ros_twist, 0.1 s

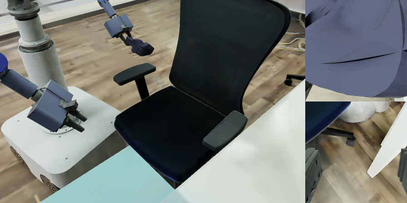R 402 -213 810, 55 41 -73, 63 -77 5, 41. L 43 423 741, 70 -5 -71, -7 -100 0, 42. Camera 906 -510 1353, -46 62 -64, 80 60 0

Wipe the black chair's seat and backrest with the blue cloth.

right_twist: {linear: {x: -0.058, y: -0.188, z: 0.139}, angular: {x: 0.13, y: 0.03, z: -0.48}}
right_gripper: {position: 0.041}
left_twist: {linear: {x: 0.000, y: 0.000, z: 0.000}, angular: {x: 0.00, y: 0.00, z: 0.00}}
left_gripper: {position: 0.030}
